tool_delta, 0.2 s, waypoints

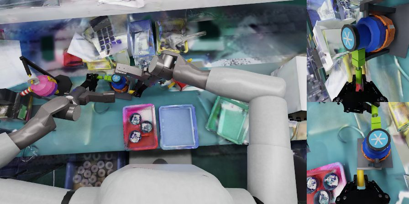R -120 762 261, -52 85 -7, 15 17 97, 18. L -305 737 331, 13 64 75, -11 76 -63, 15. Camera 855, -3 96 27, 100 4 0

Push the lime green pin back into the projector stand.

R500501500500501499482 L504501499499499500485
